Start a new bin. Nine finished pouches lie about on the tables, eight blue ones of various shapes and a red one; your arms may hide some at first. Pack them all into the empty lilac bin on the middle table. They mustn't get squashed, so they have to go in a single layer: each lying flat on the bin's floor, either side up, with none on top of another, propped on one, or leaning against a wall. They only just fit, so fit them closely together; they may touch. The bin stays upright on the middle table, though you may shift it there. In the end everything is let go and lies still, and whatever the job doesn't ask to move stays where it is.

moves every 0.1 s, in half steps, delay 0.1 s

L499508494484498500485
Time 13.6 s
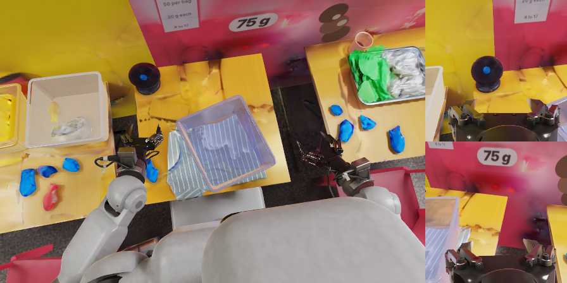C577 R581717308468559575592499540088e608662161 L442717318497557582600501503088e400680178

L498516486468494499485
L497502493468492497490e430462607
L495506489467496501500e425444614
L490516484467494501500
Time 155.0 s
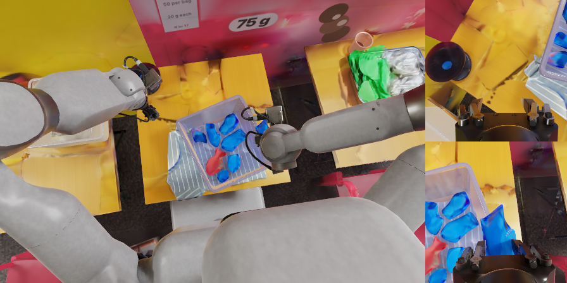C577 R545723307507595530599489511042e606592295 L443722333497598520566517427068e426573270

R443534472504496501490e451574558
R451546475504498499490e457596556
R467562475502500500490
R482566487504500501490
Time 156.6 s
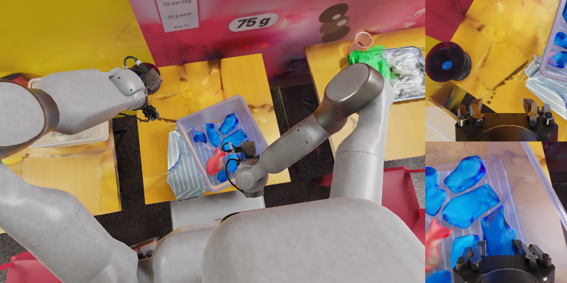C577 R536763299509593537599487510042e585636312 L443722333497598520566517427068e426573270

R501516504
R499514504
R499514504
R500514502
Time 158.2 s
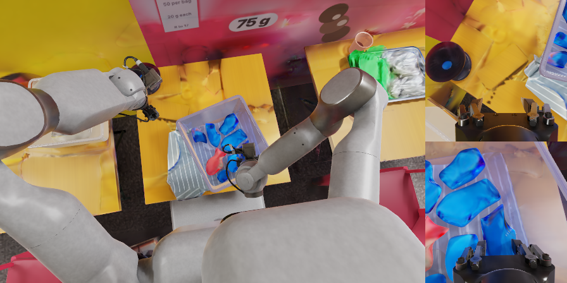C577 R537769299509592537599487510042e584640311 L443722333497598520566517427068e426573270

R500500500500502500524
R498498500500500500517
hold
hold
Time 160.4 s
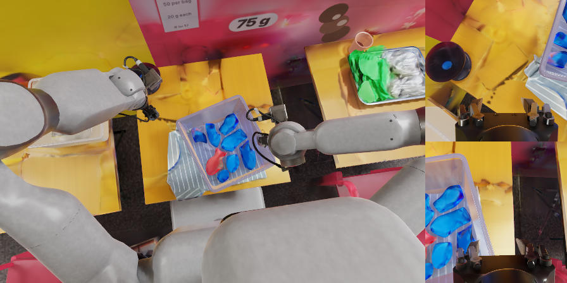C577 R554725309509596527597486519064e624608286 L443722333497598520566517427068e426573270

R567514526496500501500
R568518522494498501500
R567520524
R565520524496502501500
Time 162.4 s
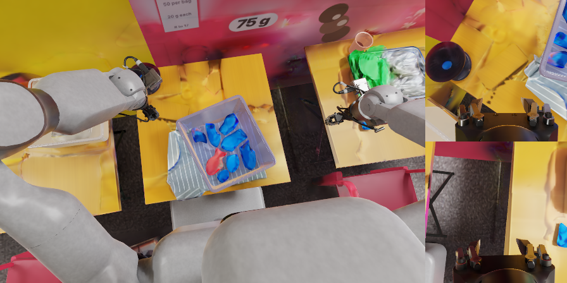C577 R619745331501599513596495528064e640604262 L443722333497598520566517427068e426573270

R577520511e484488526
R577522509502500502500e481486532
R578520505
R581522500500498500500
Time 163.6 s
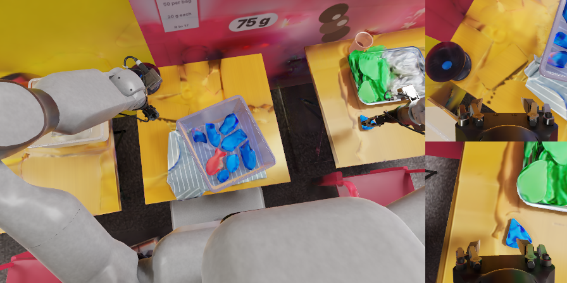C577 R660758335493598520594500534064e638613270 L443722333497598520566517427068e426573270

R551522497
R529512498
R518512501502498500500e502518500
R516516504e499524504
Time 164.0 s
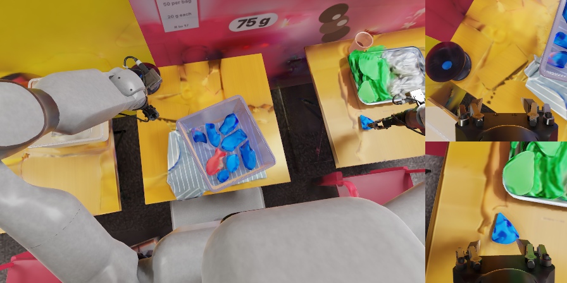C577 R668762334493598521594499534064e638618271 L443722333497598520566517427068e426573270

R523518495
R517514496
R510512501
R510510501
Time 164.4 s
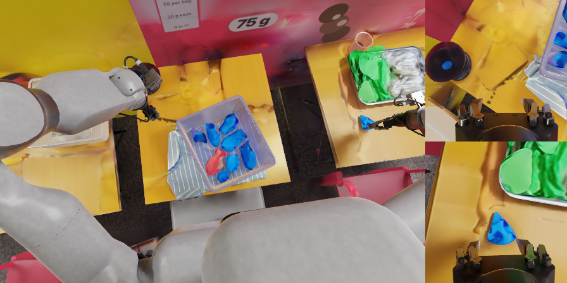C577 R670765335492597522594500535064e637622273 L443722333497598520566517427068e426573270

R512510500502500500500
R512510500
R510508497
R506504501
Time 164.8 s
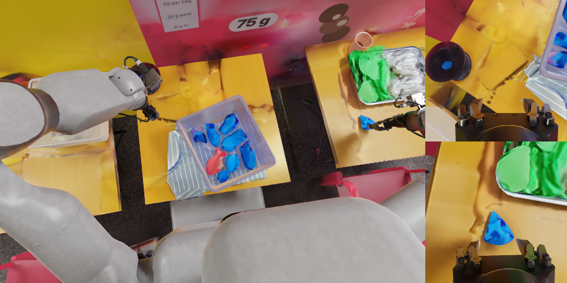C577 R672767335492597523594500535064e637625274 L443722333497598520566517427068e426573270

hold
hold
hold
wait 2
R500520502500500500523
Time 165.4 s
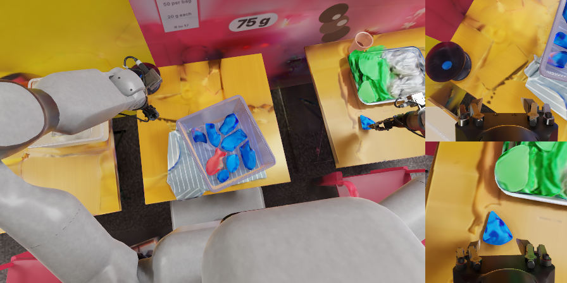C577 R672767335492597523594500535064e636627275 L443722333497598520566517427068e426573270

R497536504500500500523
R500536500498498500515
R504528499
R504522501
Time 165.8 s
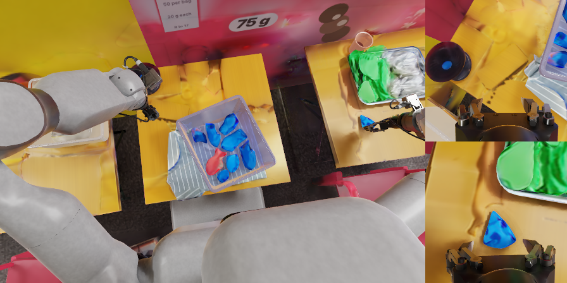C577 R672773336491597523594500535086e634632278 L443722333497598520566517427068e426573270

R502518500
R502514502
R502514502
R502512500
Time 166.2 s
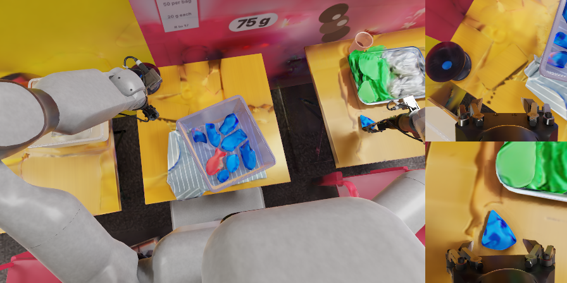C577 R672777336491597523594500535087e632636279 L443722333497598520566517427068e426573270

R500512500
R502512500e486512516
R500506502e488508514
R505502495
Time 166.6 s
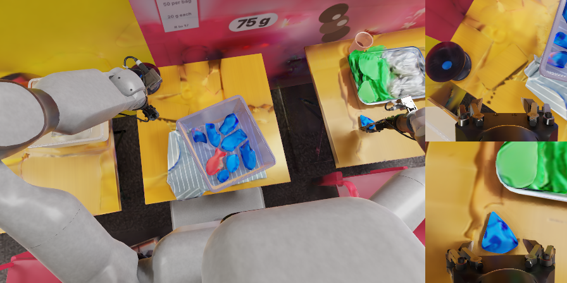C577 R671779337491597523594500535087e631638281 L443722333497598520566517427068e426573270

R505500495
R505500497
R505500497
R505500497
R505500497
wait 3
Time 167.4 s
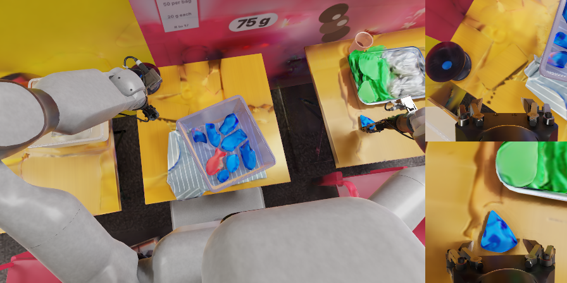C577 R672779337491597523593500535087e630639282 L443722333497598520566517427068e426573270

hold
R500500500500500500460
R500500500500500500460
R500500500500500500460
R500500500500500500478
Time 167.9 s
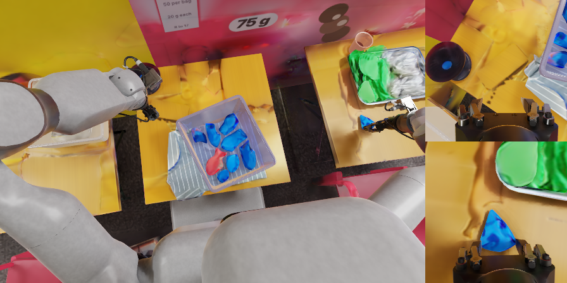C577 R672779337491597523593500535053e630638281 L443722333497598520566517427068e426573270

R500500500500500500486
R500500500500500500486
R498500500500500500486
R498478500
R498456500
R484436500500500502490
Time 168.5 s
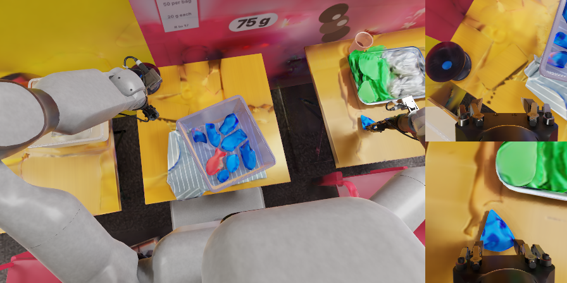C577 R672776336492597522593500536049e632635280 L443722333497598520566517427068e426573270

R467428493497496504490
R435424491495492505490
R413422485491490505490
R395424489491488509490
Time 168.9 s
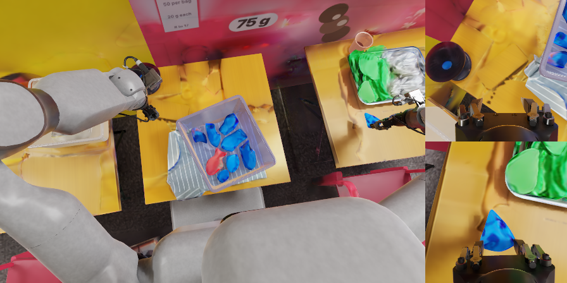C577 R668763334492598519592501538049e635620276 L443722333497598520566517427068e426573270

R392430492491486509490
R432460496495490505490e503462480
R472488500e507492483
R494502497
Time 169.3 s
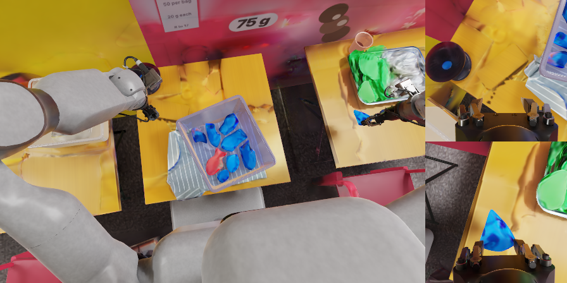C577 R651750332486598512589507546049e635606271 L443722333497598520566517427068e426573270

R495500503
R495498503
R497498504
R497498504
hold
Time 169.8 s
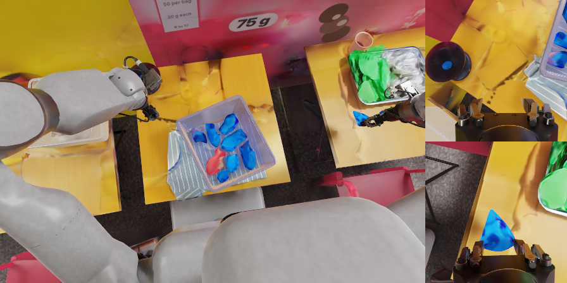C577 R650751332486598512589507546049e636606270 L443722333497598520566517427068e426573270

hold
R472492498498498500490
R444484498496494499490
R428478498496492501490
R430480494496494501490
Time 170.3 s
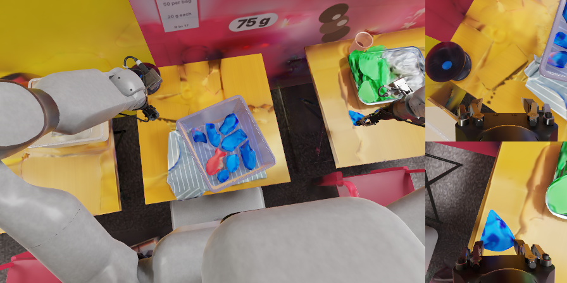C577 R643748332486599510587507548049e635603271 L443722333497598520566517427068e426573270

R430480492495494503490
R428480494495492503490
R432480492496494501490
R430480492496494501490
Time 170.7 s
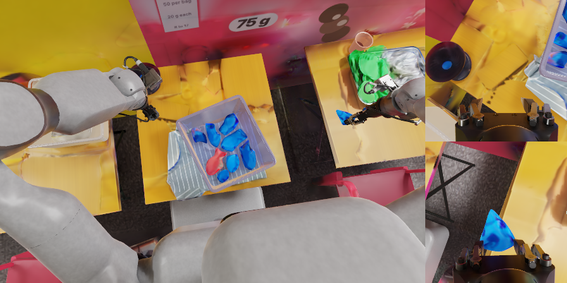C577 R630744331485599506585510552049e632597272 L443722333497598520566517427068e426573270

R428478492498492502490
R428478492500492502490
R429478488500494502490
R427478485500494502490
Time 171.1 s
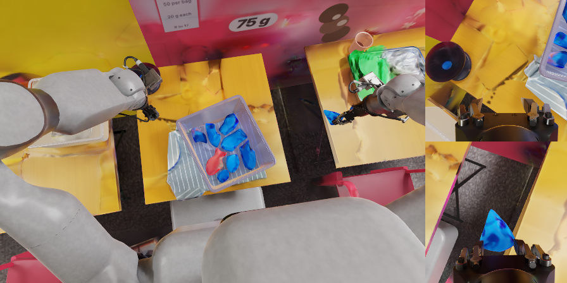C577 R618740330484599505583511555049e630593272 L443722333497598520566517427068e426573270

R427478485500494502490e472466510
R429478486500494502490e468464514
R434480482500492500490
R430482480502494502490
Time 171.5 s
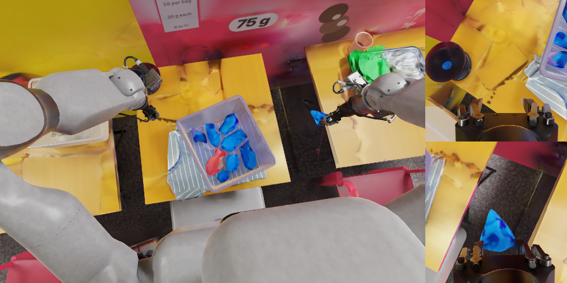C577 R603736328483599504581511558049e625586273 L443722333497598520566517427068e426573270

R428480481502494502490
R428480481502494502490e470470510
R428480483504494503490e466468513
R430482480502492500490
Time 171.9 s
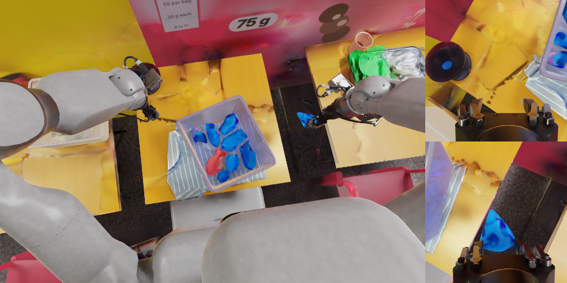C577 R588731324482598506578510562049e621581274 L443722333497598520566517427068e426573270

R428482478502492502490
R430480482502494502490
R432482480502494502490e470478510
R428482481502494500490e464476513
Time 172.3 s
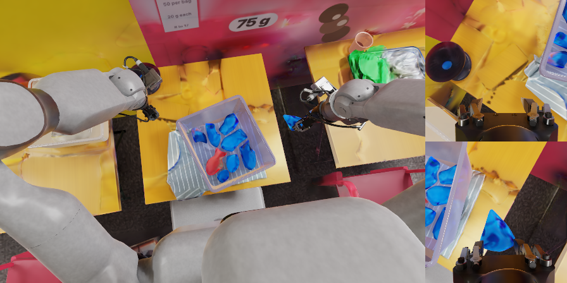C577 R576728321482598506575510565049e617578275 L443722333497598520566517427068e426573270

R430482480502494500490
R430486480502492502490
R432490480500492502490
R432496480500494502490
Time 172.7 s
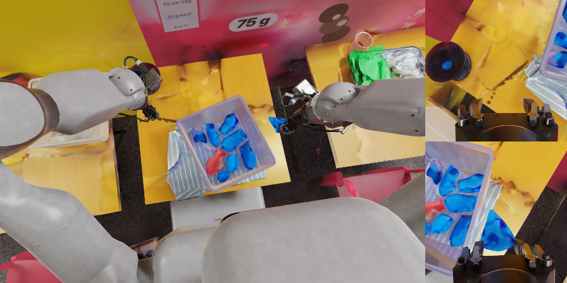C577 R560724318480598507572509569049e610574278 L443722333497598520566517427068e426573270

R432498482502494502490
R432502480502494502490e459498530
R432506480502494502490e457502534
R434512480500492500490
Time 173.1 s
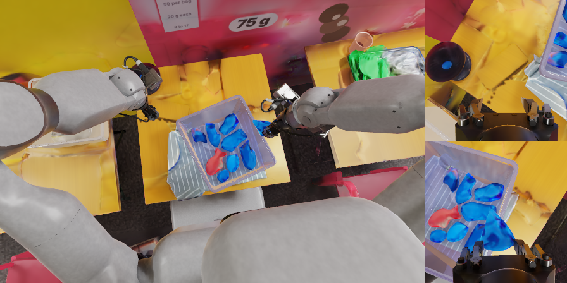C577 R547724315479597508570509571049e604574283 L443722333497598520566517427068e426573270

R434516480500492502490
R434520484500494502490
R436524483500494502490
R435528487500494502490e470536542
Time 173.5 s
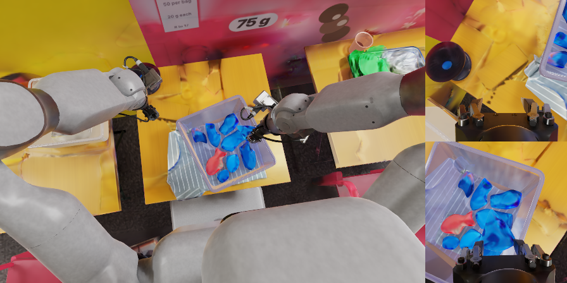C577 R532728311478597507566509575049e595577292 L443722333497598520566517427068e426573270

R439530489500494502490e470542542
R439534489499494504490
R439536491499494504490
R443540492
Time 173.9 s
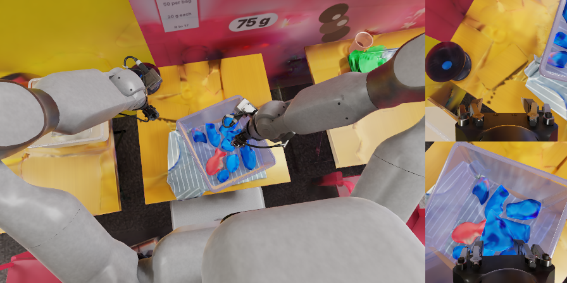C577 R519734308476597506562511578049e587585300 L443722333497598520566517427068e426573270

R442542494500496502490
R443542492500494502490
R444542494500494502490e471558530
R444542494e480564527
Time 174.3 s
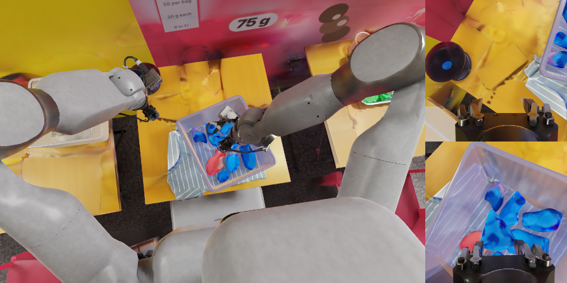C577 R508743305475597504559512580049e576594307 L443722333497598520566517427068e426573270

R448546495500496502490
R449550493499494504490
R460556498e485574520
R470556500e500578516
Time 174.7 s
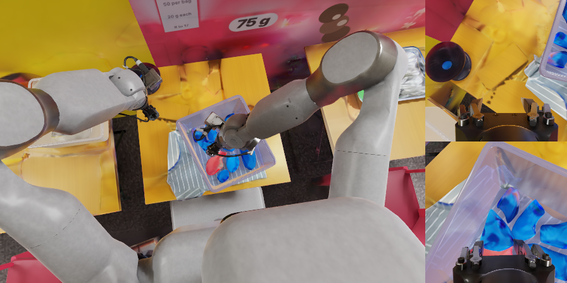C577 R497753303473596503555513582049e570606312 L443722333497598520566517427068e426573270

R484538500
R492530503
R495532503
R498532502e518548503
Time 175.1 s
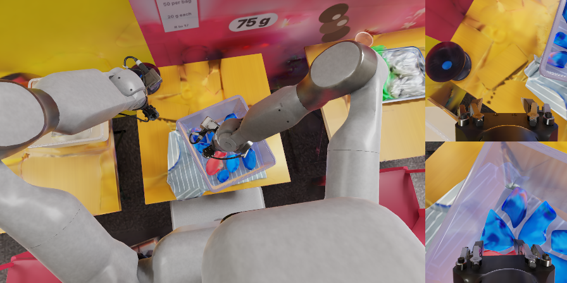C577 R494761303472596503555513582049e570617314 L443722333497598520566517427068e426573270

R500526502e526546502
R497520504
R497516504
R497514504
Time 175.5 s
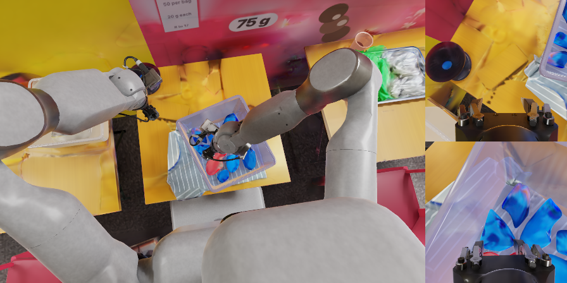C577 R494765302473596503555513582049e572624315 L443722333497598520566517427068e426573270

R498514502e512524500
R499514504e516526498
R500514502
R499508504
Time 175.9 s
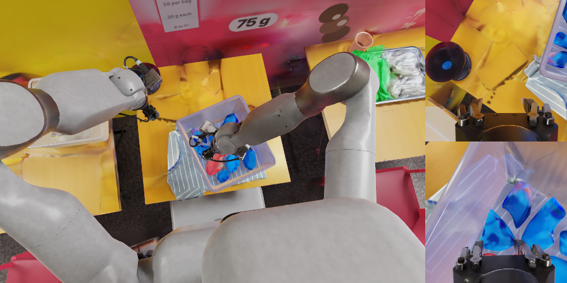C577 R493768302472596503555513582049e573628315 L443722333497598520566517427068e426573270

R499504504
R499502504
R499502504
R499500504
R499500504
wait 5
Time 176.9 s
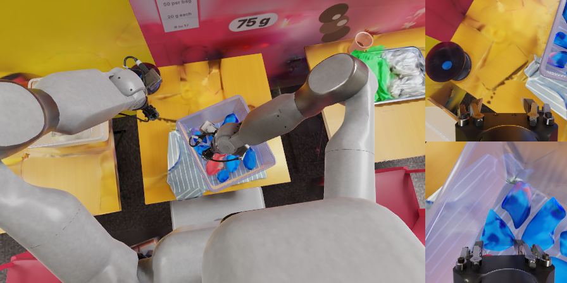C577 R493769303473596503556513582049e573629315 L443722333497598520566517427068e426573270

R500500500500498500520
R500500500500498500520
R502500500498500500515
hold
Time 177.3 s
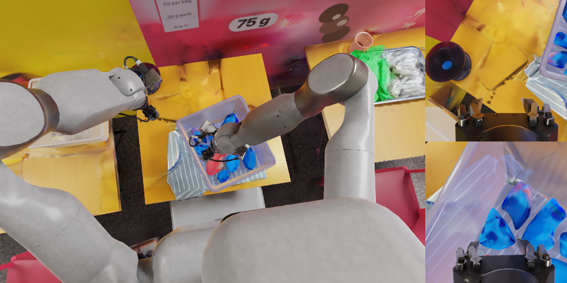C577 R493769303472596503555513582066e573629315 L443722333497598520566517427068e426573270

hold
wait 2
R506480499
R512458498
R532430488503500496500
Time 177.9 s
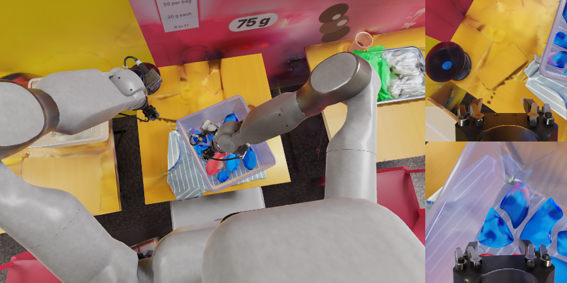C577 R494767303473596503555513582068e575626314 L443722333497598520566517427068e426573270

R548414479503500494500
R561408468503500490500e564434479
R572412466506502487500e560434474
R569412459506500489500
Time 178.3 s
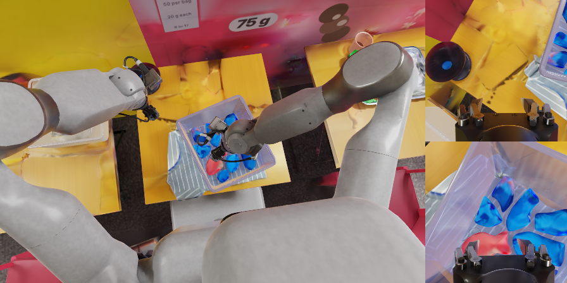C577 R506750301479598507558507581068e585613311 L443722333497598520566517427068e426573270

R572414460506500487500
R576414463506500485500
R572412464506498487500
R546424474503498492500
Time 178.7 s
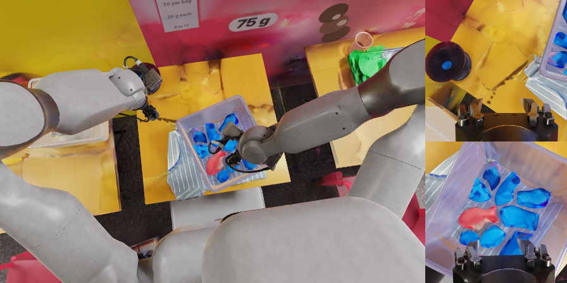C577 R522732294489599511559497581068e595598304 L443722333497598520566517427068e426573270

R523440483503500496500
R507468495e501462480
R499490496e491478493
hold
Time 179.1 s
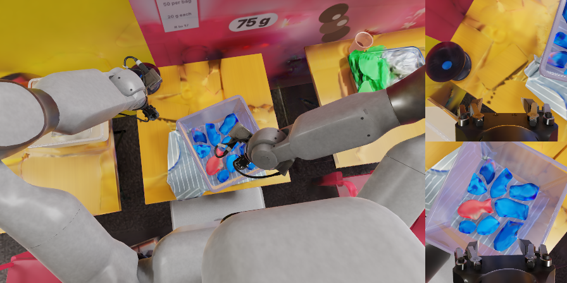C577 R526722292492599513559494580068e599589297 L443722333497598520566517427068e426573270

hold
hold
hold
hold
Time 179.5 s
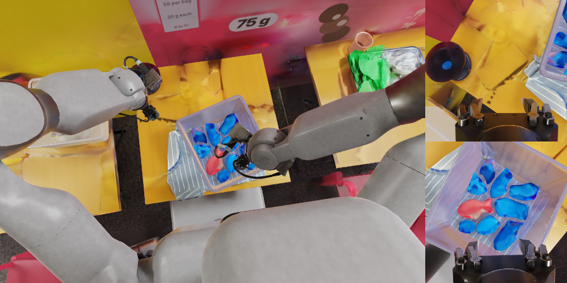C577 R526722292492599513559494581068e598588297 L443722333497598520566517427068e426573270

hold
hold
hold
hold
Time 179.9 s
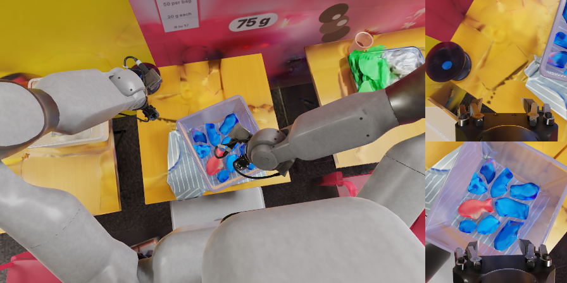C577 R526722292492599513559494581068e598588297 L443722333497598520566517427068e426573270

hold
hold
hold
hold
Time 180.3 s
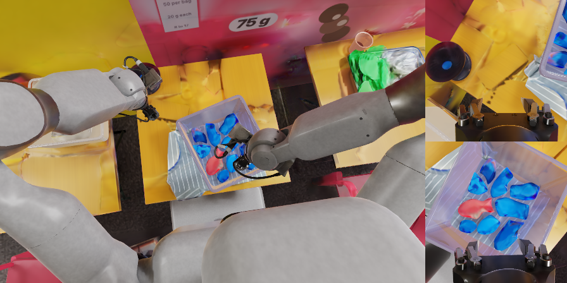C577 R526722292492599513559494581068e598588297 L443722333497598520566517427068e426573270

done
